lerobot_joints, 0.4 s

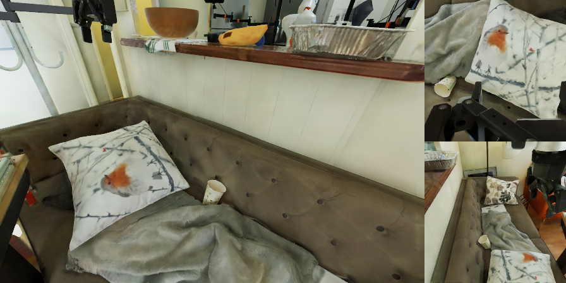R joints 17 -11 10 -126 -2 104 0, 395 188 614, -17 -15 -97, -49 87 -6, 88. Camera 378 -449 660, 45 70 -55, 85 -52 3
{"j1.pos": 17.0, "j2.pos": -11.1, "j3.pos": 9.9, "j4.pos": -125.8, "j5.pos": -2.4, "j6.pos": 103.9, "j7.pos": -0.5, "grip.pos": 100}

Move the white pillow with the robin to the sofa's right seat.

{"j1.pos": 34.4, "j2.pos": 4.7, "j3.pos": 13.7, "j4.pos": -133.6, "j5.pos": -14.1, "j6.pos": 129.4, "j7.pos": -28.4, "grip.pos": 100}
